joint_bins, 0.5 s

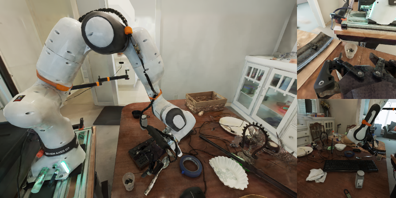R joints -6 36 -7 -119 -15 101 -12, 299 -152 84, -84 -14 -53, -16 99 0, 88. Camera 238 -499 609, 28 85 -45, 95 -32 -1

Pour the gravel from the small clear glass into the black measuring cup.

128 137 127 133 126 127 128 255
